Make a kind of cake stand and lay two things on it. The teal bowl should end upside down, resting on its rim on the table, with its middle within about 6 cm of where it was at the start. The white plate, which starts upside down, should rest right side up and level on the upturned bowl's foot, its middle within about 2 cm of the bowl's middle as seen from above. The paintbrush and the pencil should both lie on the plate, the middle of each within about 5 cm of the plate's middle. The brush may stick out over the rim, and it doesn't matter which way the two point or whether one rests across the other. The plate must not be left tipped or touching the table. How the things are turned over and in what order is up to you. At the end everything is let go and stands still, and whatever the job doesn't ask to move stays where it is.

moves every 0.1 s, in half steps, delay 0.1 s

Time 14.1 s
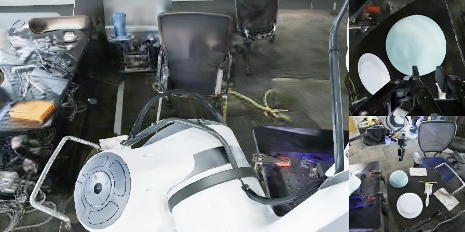C535 R508623329531583547455556431030e580491302

R500490502
R500494500
hold
hold
hold
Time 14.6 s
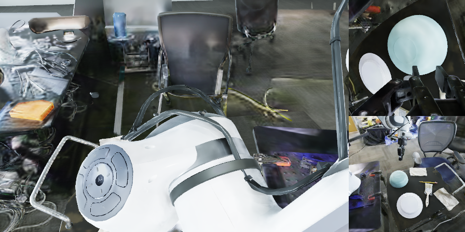C535 R508621329531583546455556430030e580489303

hold
hold
R485506523488502509500
R470510546475502519500
R458512568465504526500
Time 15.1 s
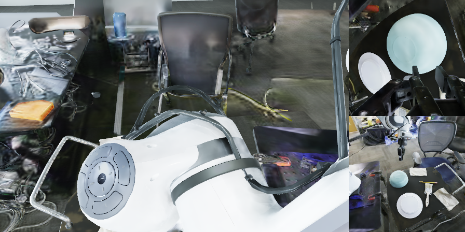C535 R507622330528584546453554430030e580488304

R458510576455504528500
R462510574449504527500
R464508570447504527500
R472506569446504529500
R477506565448502529500
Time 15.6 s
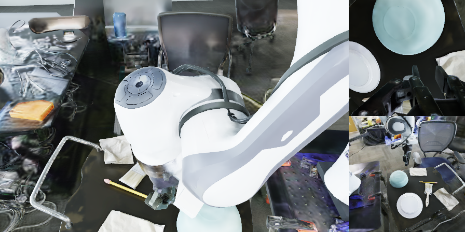C535 R498624346512596525442527423030e576482317

R489506564450500531494
R497506566450500533494
R508504571452500536490
R518500575454500536495
R528500580458500536490
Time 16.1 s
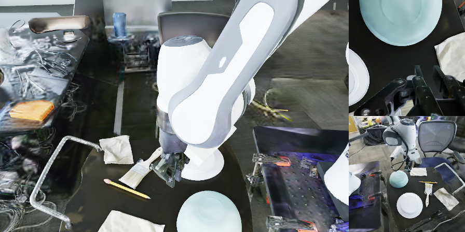C535 R498628359494600495437492422020e571476337

R534502582460500536494
R525500557470498529500
R523512553471498527495
R521522551470498529495
R516526543475498525500
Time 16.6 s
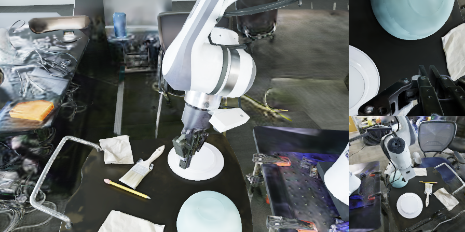C535 R504629372477593473439464429009e569474351

R513546557477500523500
R507562562479500523500
R501576566481500521500
R493568560489500515500
R487568555493500514500
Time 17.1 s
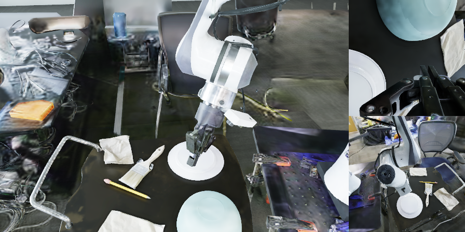C535 R509634379465584458444445438007e564478359

R482564547495500512500
R480560543495500512500
R482558541497500512500
R484552539499500510500
R486548535499500510500
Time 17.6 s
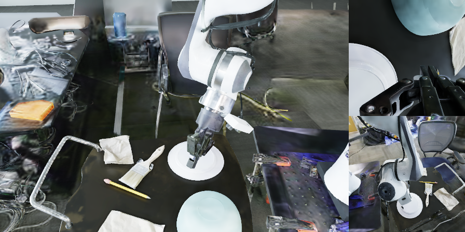C535 R509642384462580453446440441007e554485362

R486542531499500510500
R484540531499500510500
R486540529499500510500
R486538529499500510500
R487534525502500508500
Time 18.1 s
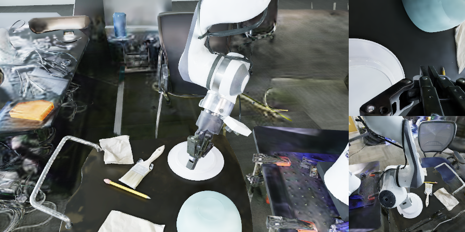C535 R509646386460578451447437443007e550490364

R487530523502500508500
R487524519504500508500
R487522517504500508500
R487520517504500508500
R487520517504500508500
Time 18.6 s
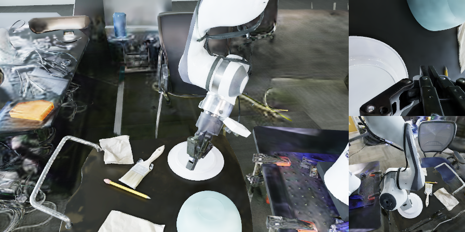C535 R509647387460577451448437443007e548492366

R491520516
R495516510
R498510506
hold
R498496498
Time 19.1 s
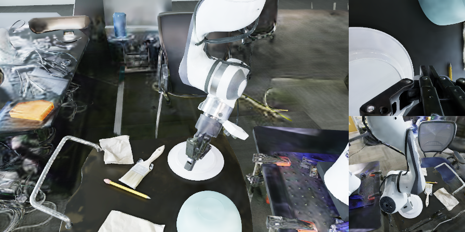C535 R508650389457577452450436442007e546495367

R498494498
R500494498
R500494498
R500494498
R502494498
R500494498
R502494498
R502494498
R502494498
R502494498
R504496498
R504498498
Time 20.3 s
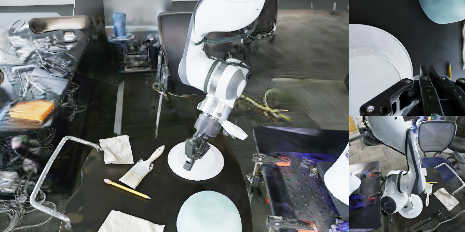C535 R507650390457576452450436442007e546495367

R504498498
hold
hold
hold
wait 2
R502518502
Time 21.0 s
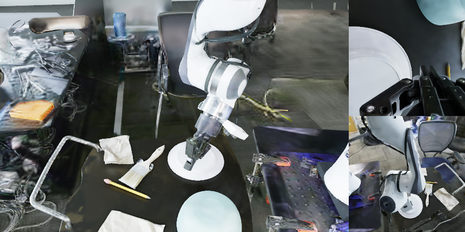C535 R507649389457576452450435442007e546494367

R504532502500502498500
R504540504
R504548504
R502548504
R496548504
R492546504
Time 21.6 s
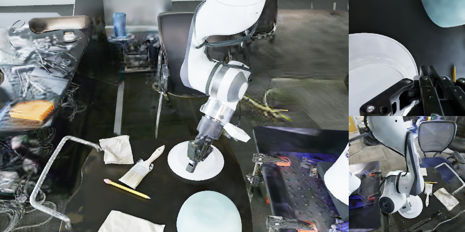C535 R509652389458577453448436443007e545496367

R490546505
R495540518
R500536530
R504530542
R509526555
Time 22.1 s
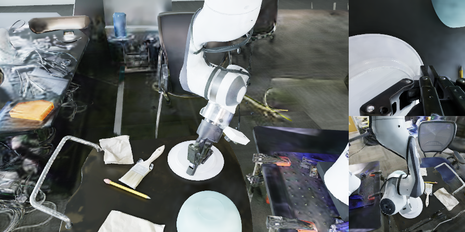C535 R509656390458578453448437443007e542499367

R515526561
R519528561
R523530561498494500500
R523530557498494498500
R525532557498494498500
